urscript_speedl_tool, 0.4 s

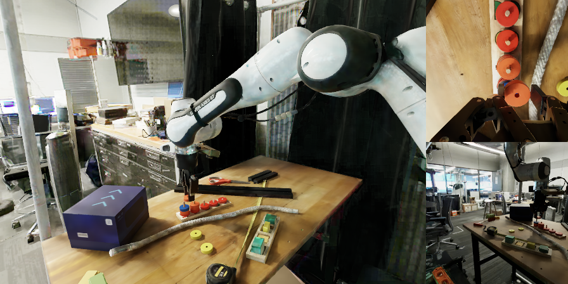R -103 385 741, 0 100 1, 44 1 -90, 35. Camera 471, -1 25 97, 100 5 0

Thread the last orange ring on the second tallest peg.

speedl(in_tool([0.014, -0.008, 0.007, -0.01, 0.00, -0.05]), a=5)
rq_move(254)
